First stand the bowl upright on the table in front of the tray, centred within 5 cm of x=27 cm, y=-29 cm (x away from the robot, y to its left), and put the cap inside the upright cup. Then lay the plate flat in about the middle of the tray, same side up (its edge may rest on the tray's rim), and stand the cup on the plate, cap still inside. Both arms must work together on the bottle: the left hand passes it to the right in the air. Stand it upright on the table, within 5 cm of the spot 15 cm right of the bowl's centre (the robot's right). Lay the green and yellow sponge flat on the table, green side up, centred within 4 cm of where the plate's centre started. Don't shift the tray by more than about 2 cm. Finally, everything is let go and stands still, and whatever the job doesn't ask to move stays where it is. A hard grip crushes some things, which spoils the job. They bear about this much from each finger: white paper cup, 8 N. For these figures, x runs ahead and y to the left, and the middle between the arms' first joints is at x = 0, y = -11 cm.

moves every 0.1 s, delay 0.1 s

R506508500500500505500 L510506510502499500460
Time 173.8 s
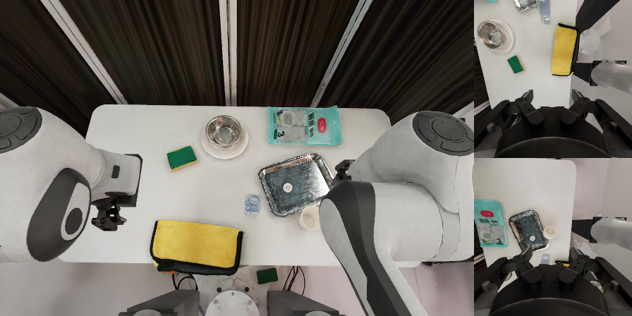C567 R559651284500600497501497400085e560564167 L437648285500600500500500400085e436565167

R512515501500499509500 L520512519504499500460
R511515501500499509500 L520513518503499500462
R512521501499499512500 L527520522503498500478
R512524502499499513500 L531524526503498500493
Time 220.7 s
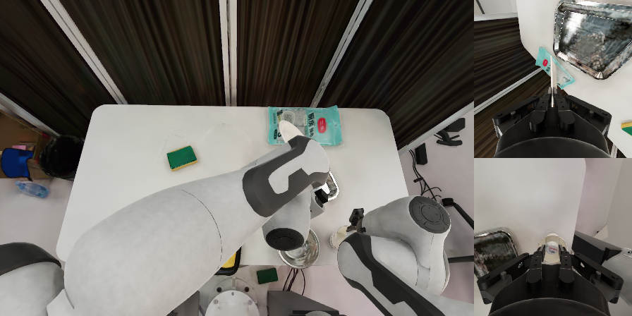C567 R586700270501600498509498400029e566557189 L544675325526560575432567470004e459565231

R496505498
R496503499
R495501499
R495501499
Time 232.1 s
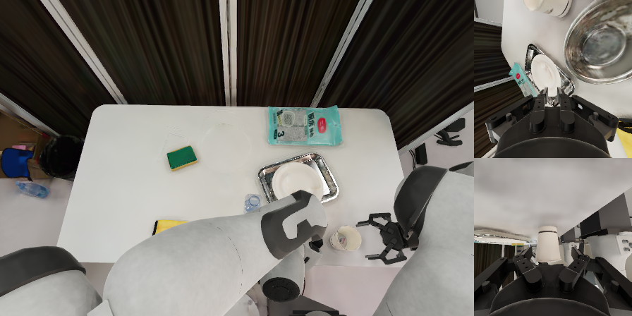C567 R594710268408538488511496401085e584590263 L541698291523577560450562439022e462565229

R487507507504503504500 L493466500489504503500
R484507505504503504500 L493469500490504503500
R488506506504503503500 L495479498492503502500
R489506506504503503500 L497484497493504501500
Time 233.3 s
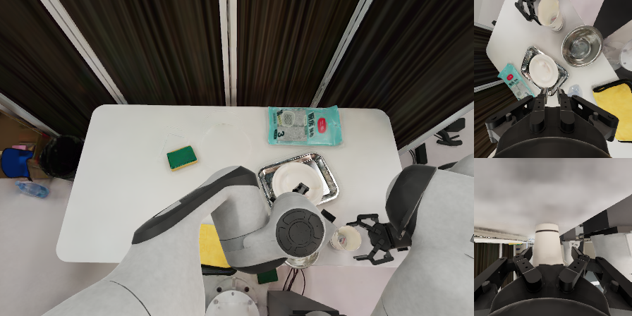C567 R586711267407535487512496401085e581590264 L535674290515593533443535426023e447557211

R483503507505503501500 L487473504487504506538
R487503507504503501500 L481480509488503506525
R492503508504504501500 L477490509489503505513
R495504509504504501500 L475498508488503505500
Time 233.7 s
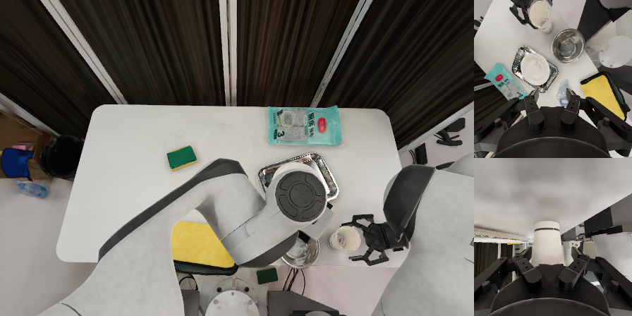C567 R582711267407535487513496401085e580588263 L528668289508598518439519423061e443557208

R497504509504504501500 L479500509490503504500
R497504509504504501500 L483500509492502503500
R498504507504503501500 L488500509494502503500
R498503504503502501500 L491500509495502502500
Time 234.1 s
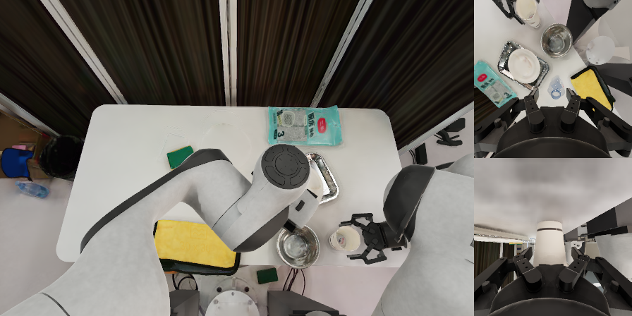C567 R582711268407535490510498401085e580588263 L520668289503600507437507422061e441557208

R500502501 L493500510497502502500
L495500511497502501500
R502501500 L495500512497501501500
L495500512497501501500
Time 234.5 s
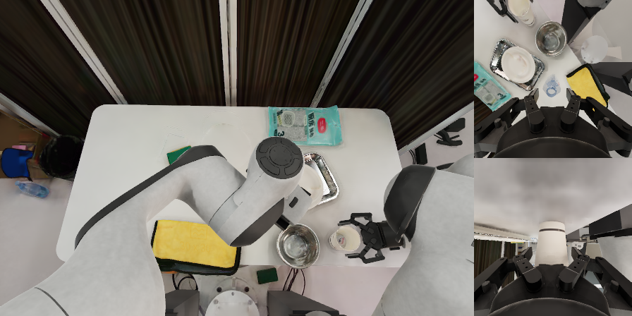C567 R581712269407535492509500400085e580588263 L516669288501600502436503423061e441557208

L494500513
L497500514
L499500514
L501499513
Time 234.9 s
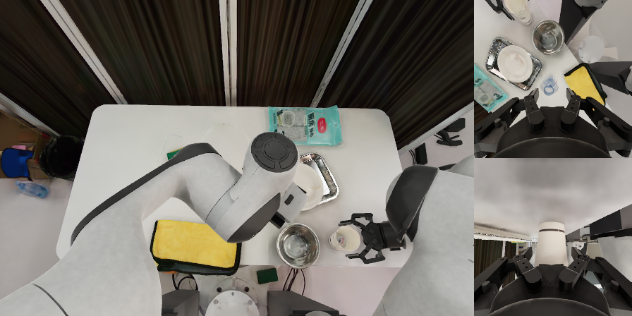C567 R581712269406534492508500400085e581588263 L514670289500600500436500423061e441557209

L502499512
L502499512
L502499512
L502500512
L502501510
L502503507
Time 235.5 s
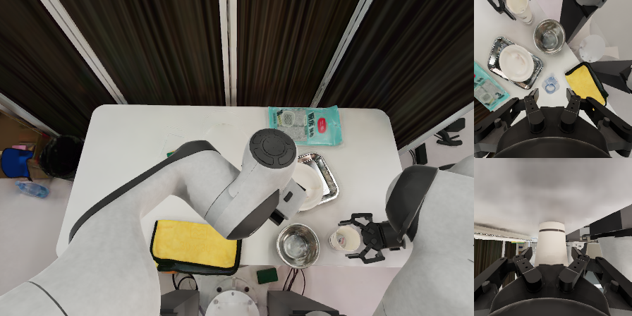C567 R581712269406534492508500400085e580588263 L514669290501600501436501423061e441557209

L502503504
L502502501
hold
L500499498
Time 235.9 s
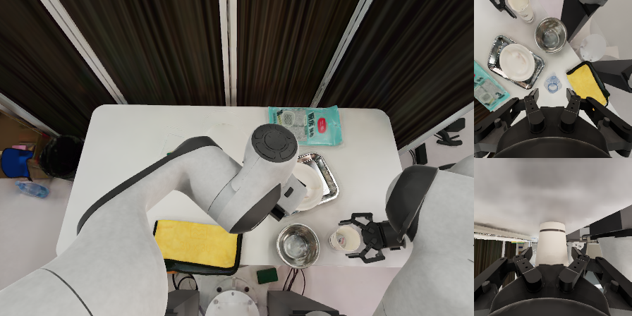C567 R582712269406534492509501400085e580588263 L514670292500600500436500423061e442557211

L500498498
L500498498
L500498498
L500498498
L499498498
L499498498
L498498499
L498498499
L498498499
L498499499
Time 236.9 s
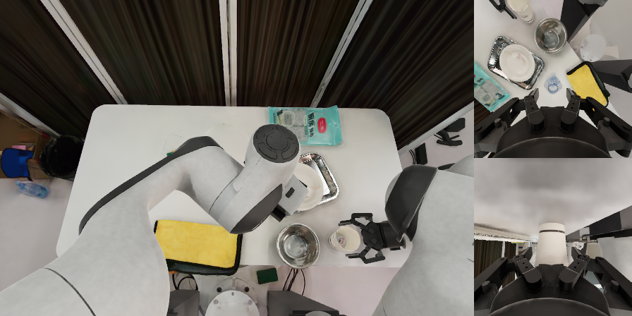C567 R582712269406535492509500400085e581588263 L515670292500600500436500423061e443557211

L498499499
hold
L498501499
L499502499
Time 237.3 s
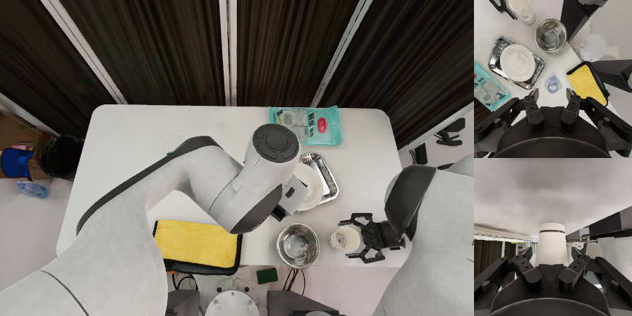C567 R582712269407535492509500400085e580588263 L515669292500600500436500423061e442557211

L499502499
hold
hold
hold
hold
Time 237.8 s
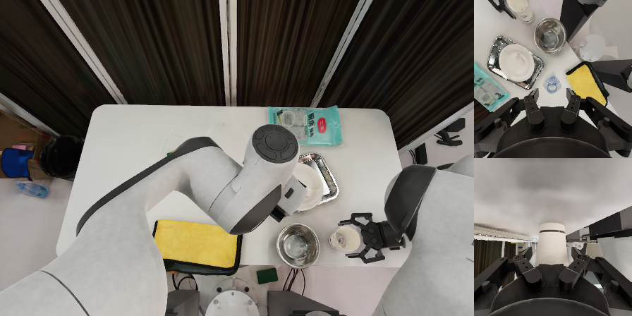C567 R581712269407535492509500400085e580588263 L514669292500600500436500423061e442557211

hold
R500499500500500501483
R500500500500500500483
R500500500500500500484
hold
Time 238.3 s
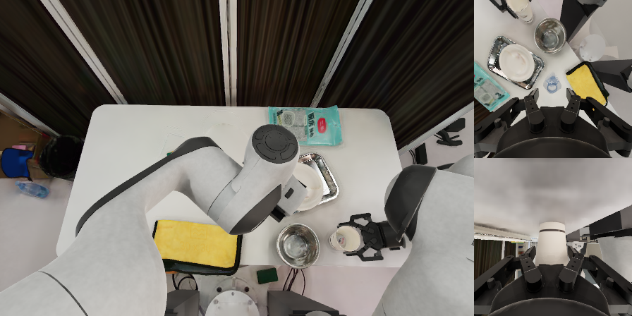C567 R581712269406534492509500400069e580588263 L514669292500600500436500423061e442557210

hold
hold
hold
hold
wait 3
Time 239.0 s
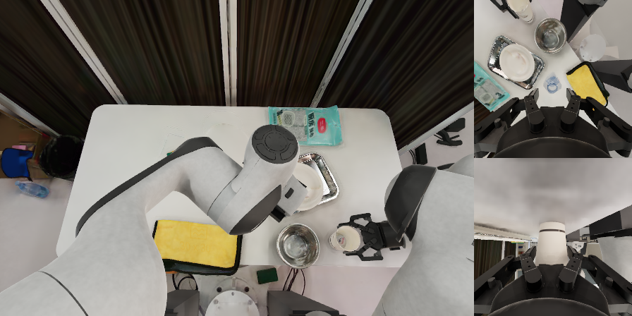C567 R581712269406534492509500400068e580588263 L514669292500600500436500423061e442557210

L499506501
L497513502
R500495500 L496519503
R500489500 L496523504
R500477500 L497523505
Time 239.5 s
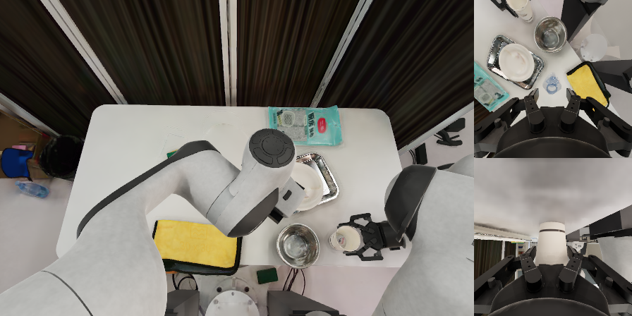C567 R582712269406534492509500400068e580588263 L514672291501600501436501423061e442557211

R499465500 L499524506
R498452500 L500522506
R497442499 L501520506
R495449497 L501516506
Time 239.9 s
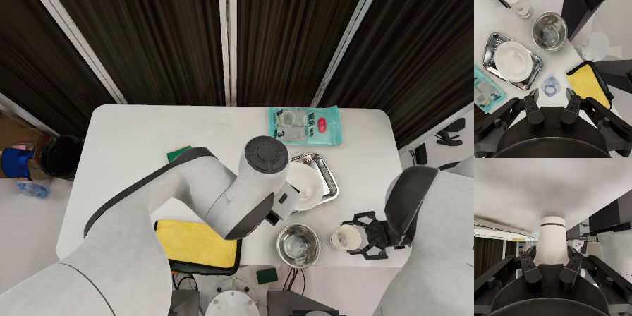C567 R583706270406534492509500400068e579585261 L513677291501600501436502423061e443557212

R486455506 L501514507
R477462514 L501514507
R476470513 L501513506
R472479520 L501511506
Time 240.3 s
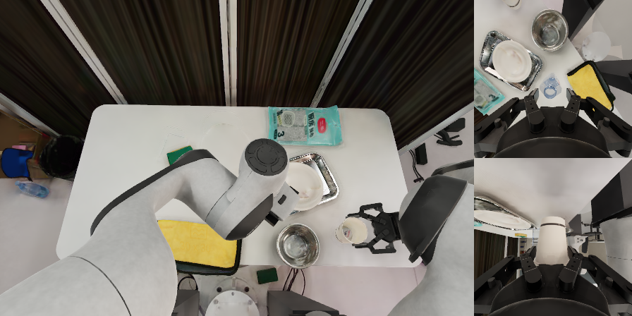C567 R582695274407535492508500400068e577577254 L513679291501600501437501423061e444557213

R470486526 L500509506
R468491532 L501507506
R468494537 L501507506
R470495541 L501507506
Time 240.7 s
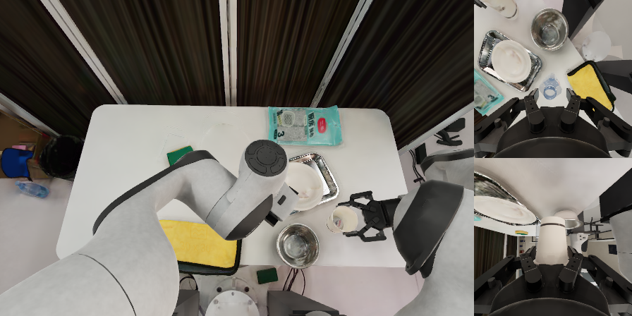C567 R574691282406534491510500400068e573575252 L513680291501600501437501423061e445558214

R473495541 L501506506
R474495542 L501505506
R475496542 L501502506
R476497541 L501499505
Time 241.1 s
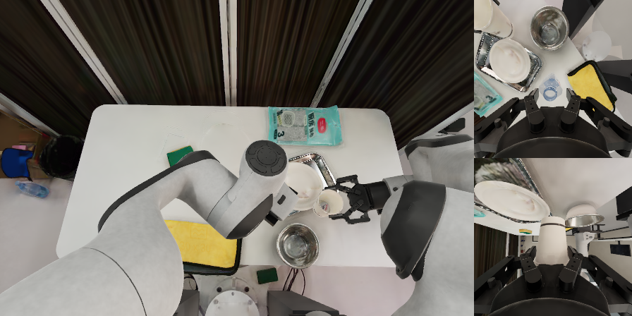C567 R566690294406533491510500400068e570576253 L513682292501600500437501423061e446558215

R476500542 L500498503
R476502542 L500498501
R477504541 L499498499
R480517536 L499499497
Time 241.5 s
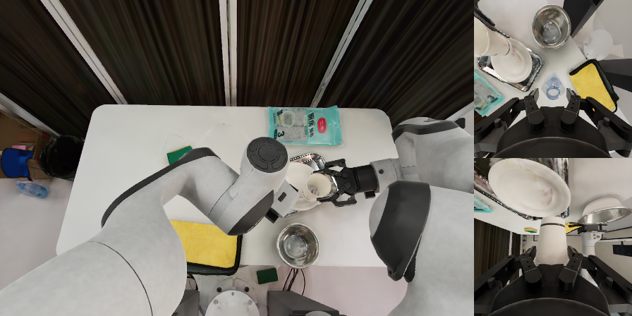C567 R558689306406533491509501400068e567577255 L513682293501600501436501423061e447558216

R484527530 L499499497
R490529522 L499499497
R496531513e506520519 L499499497
R500529508e508518516 L499499497
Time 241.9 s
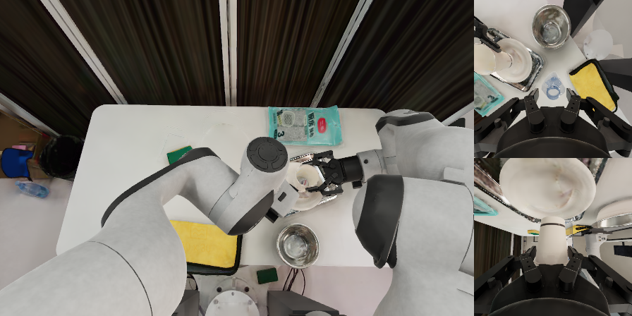C567 R553695314406534491510500401068e565582261 L513682293501600501436501423061e447558216

R503524507 L499499497
R504518506 L499499497
R505511506502502501500 L499499498
R504509506503501501500 L500499498
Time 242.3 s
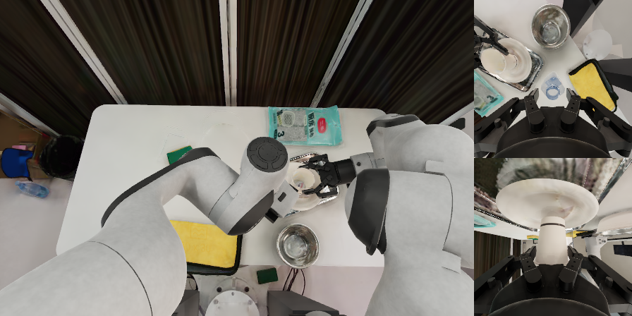C567 R552703314407535490510497401068e566587265 L513682293500600500436500423061e447558216

R502507507503501501500 L500499498
R502507507503501501500 L500499498
R501508506503502501500 L500498499
R502509506503502501500
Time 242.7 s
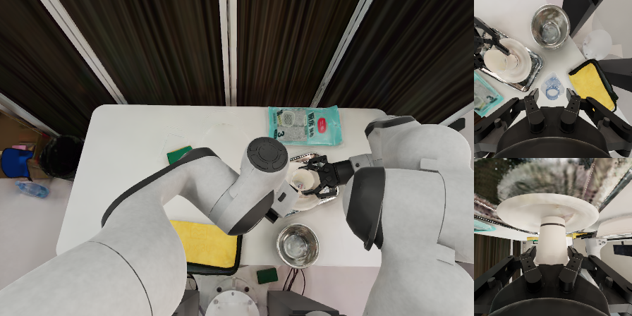C567 R553706315407534489510497401068e566589267 L513682293500600500436500423061e447558216

R502508505503502501500
R502505505503501501500
R502502506503501501500
R502500506503501501500
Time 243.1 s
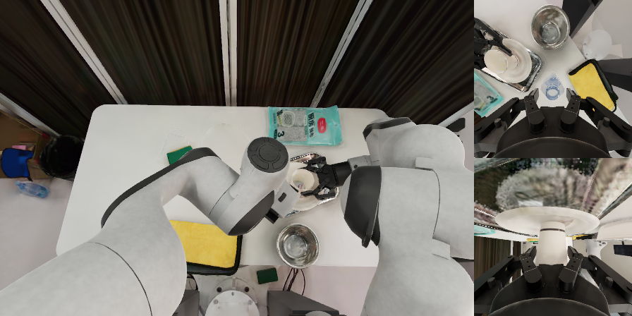C567 R552709314407534489510497401068e566591268 L513682293500600500436500423061e447558216

R502499506503502501500
R502498506503502501500
R502498505503502500500
R502498503
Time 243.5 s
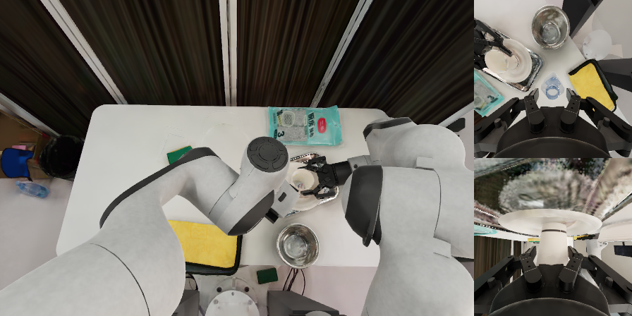C567 R553709315406534490510498400068e567591268 L513681293500600500436500423061e446558216

R500498501
R499497500
R498497500
R498497500
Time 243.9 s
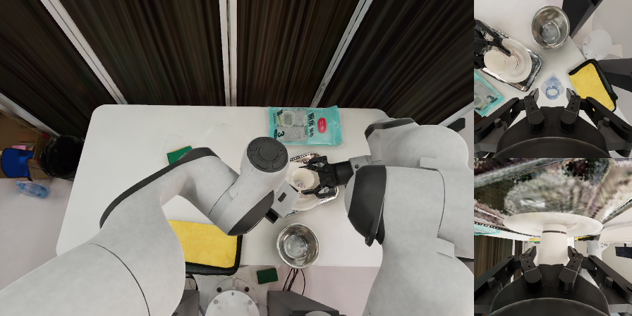C567 R553709316406534492509500400068e568591268 L513681293500600500436500423061e446558216

R499497499
R499497499
R500498498
R499499497
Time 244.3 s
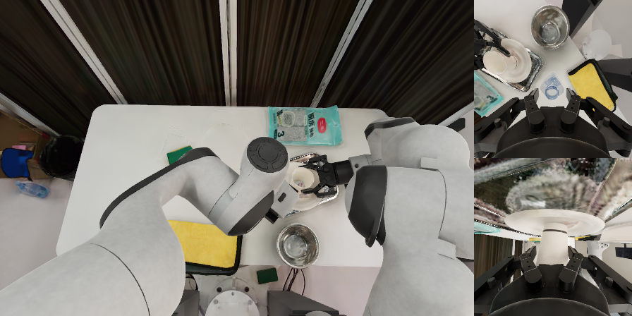C567 R553709317406534492509500400068e568591268 L513682293500600500436500423061e446558216

R499500497
R499500497
R500500498
hold
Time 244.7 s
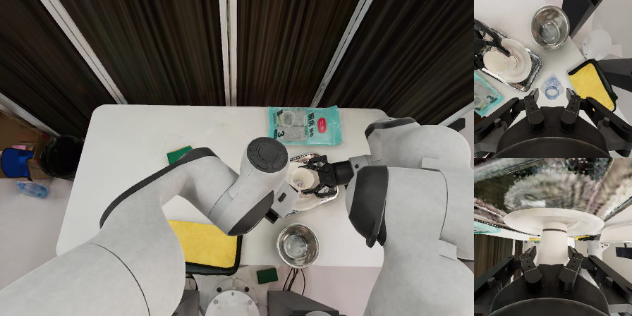C567 R553709316406534492509500400068e568590267 L513682293500600500436500423061e446558216

hold
hold
hold
R500500500500499500517 L500500500499500500460
R500500500500499500517 L500500500499500500460
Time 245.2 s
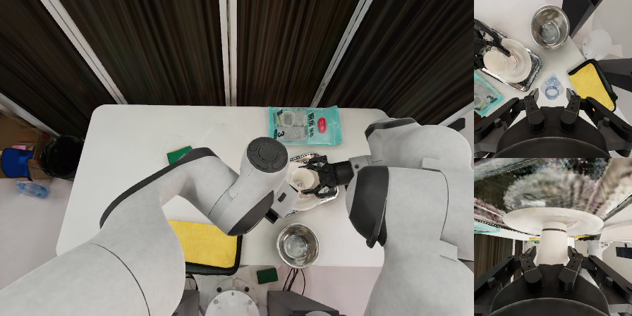C567 R553708316406534492508500400068e568590267 L513682293500600500436500423060e446558216

R500500500500499500516 L500500500499500500460
L501500500500500500460
L501500499500500500472
L501501499499500500473
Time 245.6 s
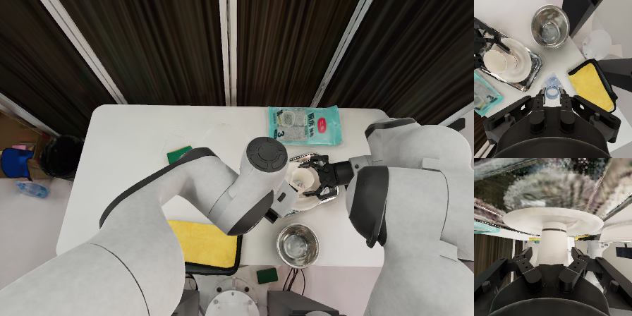C567 R553708316406534492508500400085e568590267 L513682293500600500436500423027e446558216

L501501499499500500473
L501501499499500500473
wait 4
R509500500 L501493500
R518500501 L501485500
R525501501 L501475501
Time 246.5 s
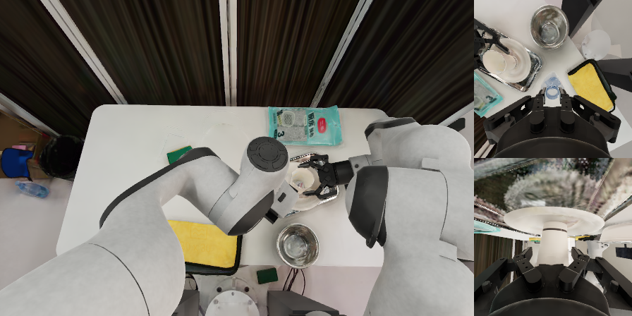C567 R553708317407535492509500400085e568590267 L512681292499600499436499423027e446558216

R530501501 L502466503
R534501501 L501460504502498499490
R536502501 L499458504502497498490
R532490498 L496461504502495498490
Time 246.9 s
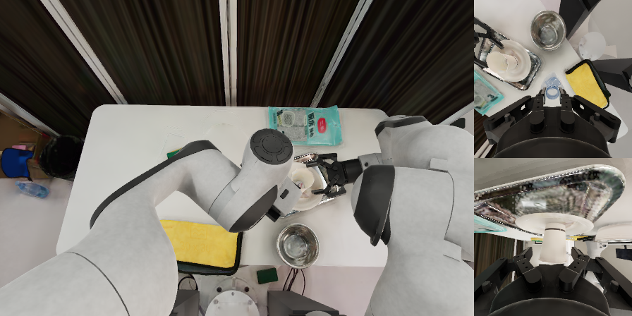C567 R561706317407536493508501400085e570590267 L512675292498600498436497423027e444557213

R526478496 L493465504502493498490
R519471494 L493471504502492499490
R507462491 L493475504501491499490
R498455488 L493478505501491499490
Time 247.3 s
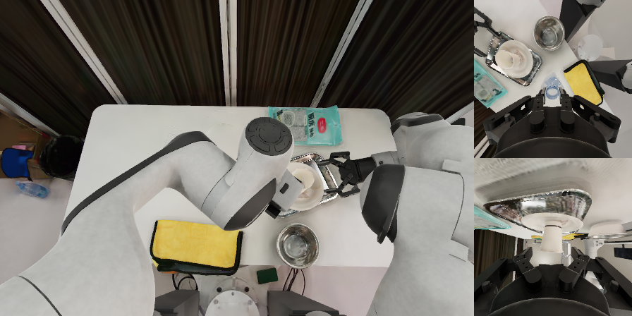C567 R569701317407535492509502400085e573589266 L510666292499600498439498421027e440557209

R492450485 L492479506502490499490
R477459479e495460462 L494483506502492499490
R465469474e492461461 L496487506502494499490
R456479471 L498490505502496499490
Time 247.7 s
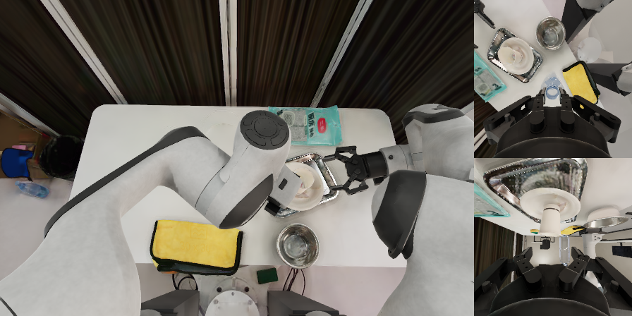C567 R567688315406534491510502401085e572582259 L509662292499600498443498418027e438556207

R464490475 L498492506502496499490
R463495475 L498493506502496499490
R462498476 L498493506502496499490
R458498476 L499494505502497499490
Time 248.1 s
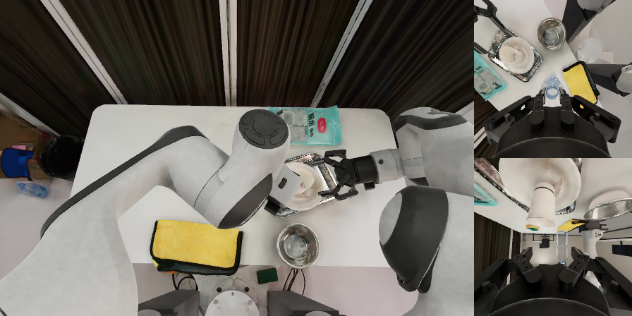C567 R556684309406533490511502401085e569574252 L509662292499600499444498417027e438556207

R465498482 L500495504
R463496483499503499500 L501497502
R461494484499504500500
R456494483499505500500
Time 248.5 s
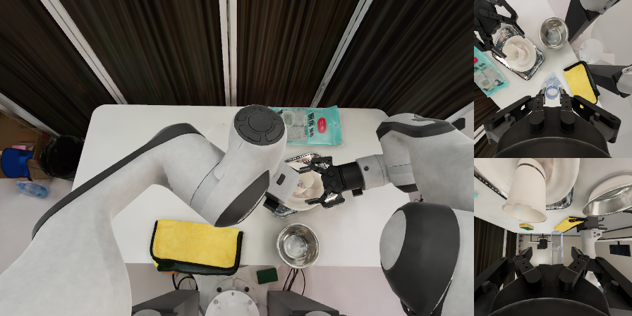C567 R546684303407534488513501401085e566570246 L508660294500600500446500416027e437556206

R464494486499505500500 L501502499
R462494486499505500500
R460494486500505500500
R458495486500504500500
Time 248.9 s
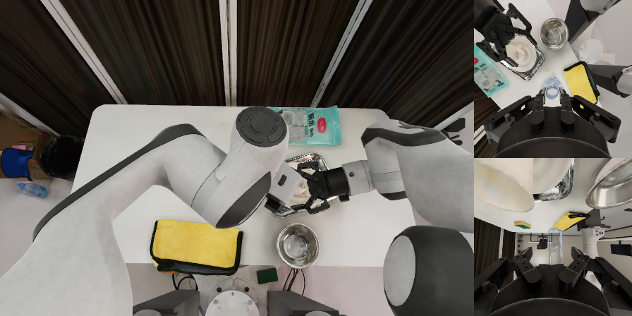C567 R535683299407534488513500401085e563566241 L508660293500600500446500416027e437556206

R454496486499504500500
R454496488499504500500
R465496492499504500500
R470497494499504500500
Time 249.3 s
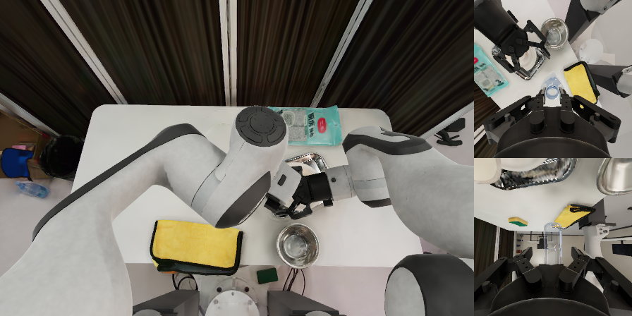C567 R522683296407534488513500401085e561564236 L508660293500600500446500416027e437556206

R474497497499504500500
R476498499499505499500
R481498499499504499500
R483498499499504499500
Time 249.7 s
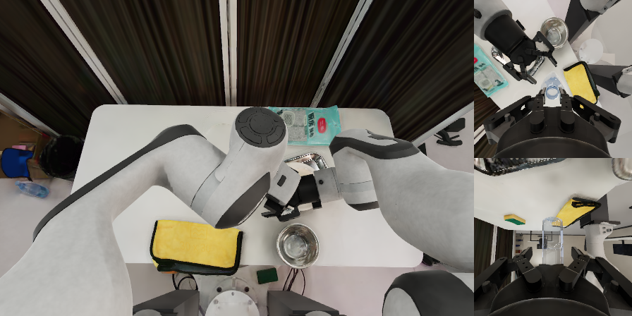C567 R515683294407534489512500401085e560563234 L508660293500600500446500416027e437556206

R485498499500504500500
R486498500500504500500
R487498499499504500500
R487498499499504500500
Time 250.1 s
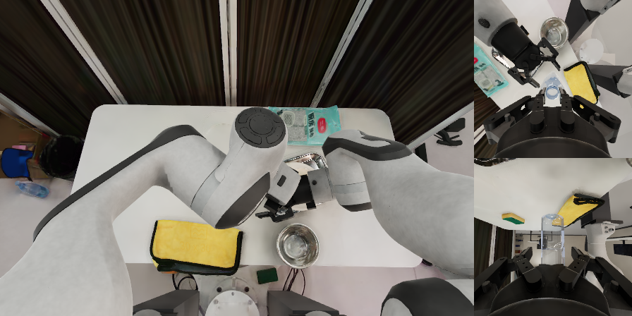C567 R511682294407534489512500401085e559563233 L508660293500600500446500416027e437556206

R487498500499504500500
R488498500499504499500
R491498500499504499500
R494498500499504499500
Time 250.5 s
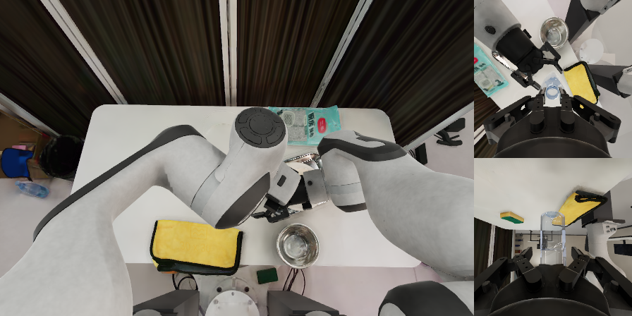C567 R508683294407534489512500401085e558563233 L508660293500600500446500416027e437556206

R496498500500504500500
R497498500500504500500
R497498501499504500500
R498498500
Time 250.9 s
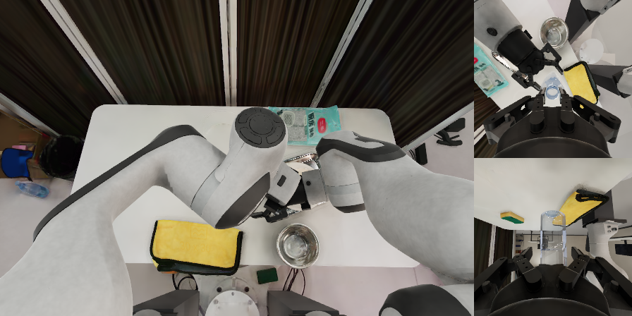C567 R507683294407534490511500401085e558562232 L508660293500600500446500416027e437556206

R498498500
hold
hold
hold
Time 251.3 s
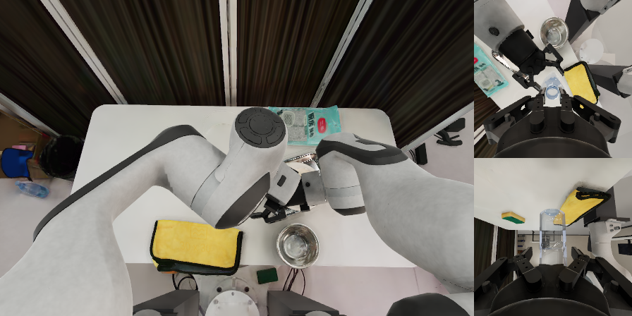C567 R507682294406534492509500400085e558562231 L508660293500600500446500416027e437556206

hold
hold
R501501501500500500460
R501501501500500500460
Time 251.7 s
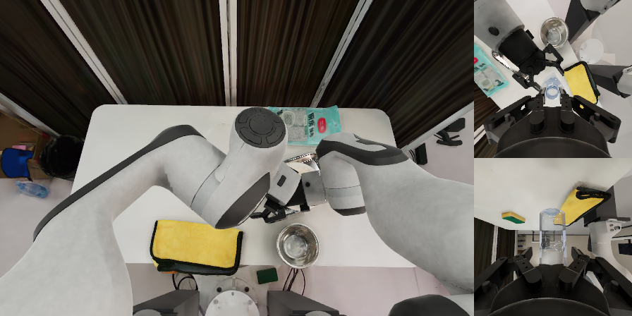C567 R506682294406534492509500400084e558562231 L508660293500600500446500416027e437556206

R501501501500500500460
R501501500500500500460
R501501500500500500460
R501501501501500500460
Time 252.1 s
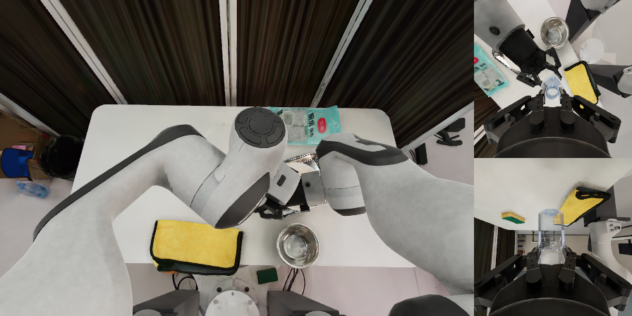C567 R506682294406534492509499400048e558562231 L508660294500600501446501416027e437556206

R501501501501500500460
R501501501501500500460
hold
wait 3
L501500499499500500535
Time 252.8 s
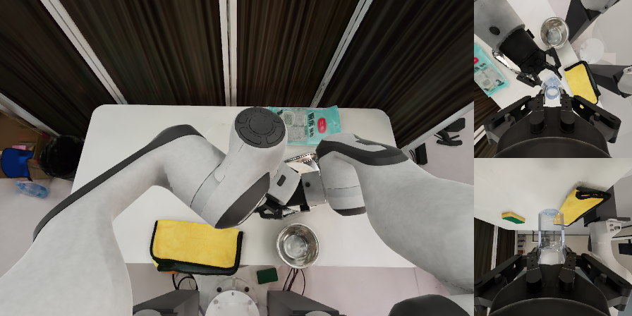C567 R506682294406534492509499400048e558562231 L508660294500600501446501416027e437556206

L501500499499500500535
L501500499499500500535
L501500499499500500526
R498498499 L501500499499500500513
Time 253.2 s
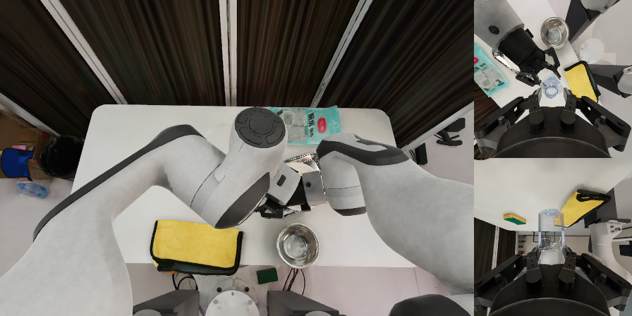C567 R507683294407535493508500400048e558562231 L508660294500600501446501416055e437556206

R497498498
R497498498
R497498498
R498498499
R498498499
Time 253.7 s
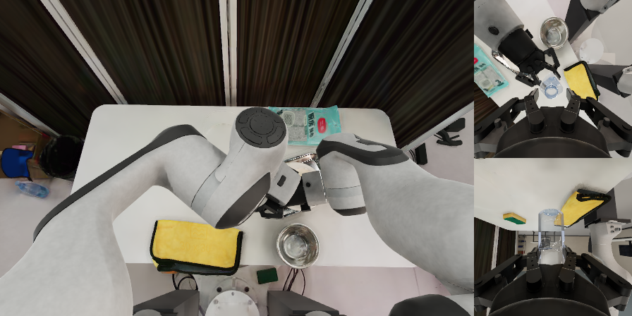C567 R507682294407535492508501400048e558562231 L508660293500600500446500416062e437556206

hold
hold
hold
L500491501500498500500
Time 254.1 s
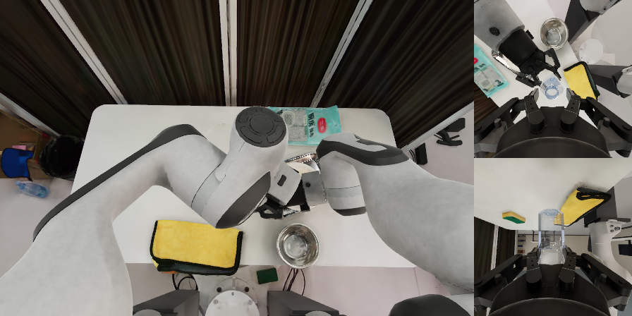C567 R507682294406534492509500400048e558562231 L508660293500600500446500416062e437556206

L500482501500496500500
L496473504500491500523
L491467507501487500523
R512501496 L480480514501485500521
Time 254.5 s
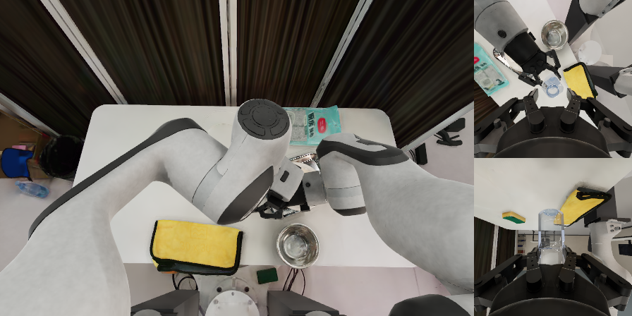C567 R507682294406534492509500400048e558562231 L509656294500600499449499414070e437556206

R523501492 L469495520501484500509
R528500490 L466506520501486501500
R539500485 L463515521501487501500
R546499481 L464520522502487501500
